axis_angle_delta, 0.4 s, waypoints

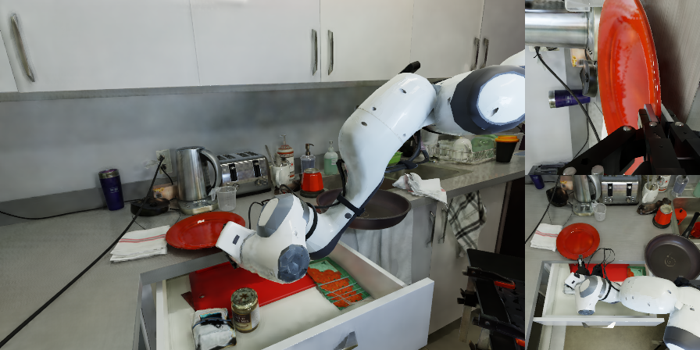R 828 207 208, 88 -40 -27, -25 11 -96, 6. Camera 355 708 573, 52 -82 -25, -85 -52 -7

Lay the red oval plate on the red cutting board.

position: -3.6 1.1 5.0; rotation: -0.70 -0.69 0.17 0.5; gripper: 0.0
